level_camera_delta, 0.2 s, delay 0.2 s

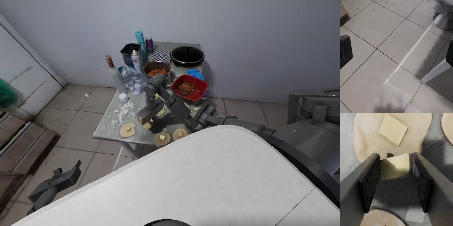R -124 664 402, -13 99 11, 69 1 73, 30. L -584 738 129, -34 65 68, 89 0 45, 94. Base. Head -27 55. Camera 715, 0 82 57, 100 0 0

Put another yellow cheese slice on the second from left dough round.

R493498497501499500494 L500500500500500500500 B500500503
